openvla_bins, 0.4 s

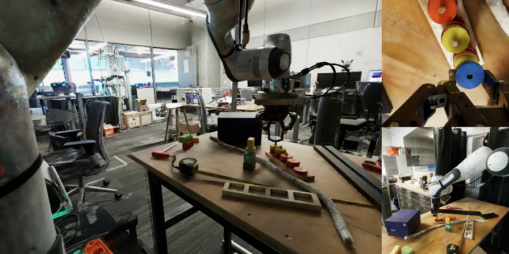R 311 38 731, 12 95 30, -92 0 39, 36. Camera 280, -3 -98 -22

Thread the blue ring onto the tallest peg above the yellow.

129 135 128 123 127 132 1
